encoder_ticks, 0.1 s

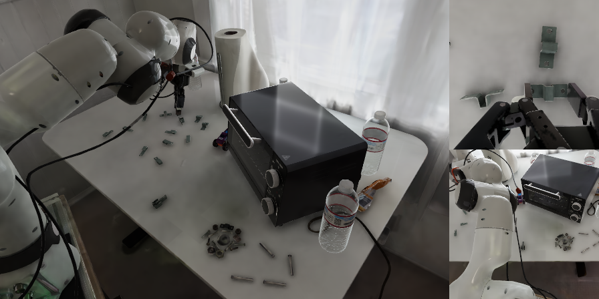R joints 15 73 45 -60 -35 112 71, 529 505 18, -24 8 -97, 31 95 0, 46. Camera 190 -541 647, 35 70 -62, 86 -51 -9
2216,2878,2556,1364,1650,3327,2854,46

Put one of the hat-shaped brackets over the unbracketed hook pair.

2216,2878,2556,1363,1650,3328,2854,42
